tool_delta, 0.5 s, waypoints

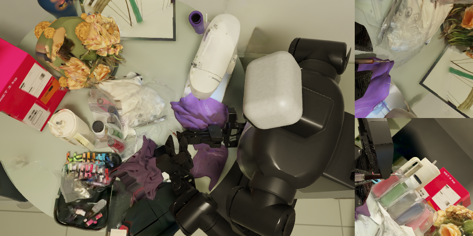R 12 1110 249, -100 0 -2, -1 63 77, 9. L -11 1093 252, -15 47 87, 81 -44 38, 27. Camera 1258, 0 96 28, 100 0 0

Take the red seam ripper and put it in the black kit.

R500500500500500500491 L499500505502500500473
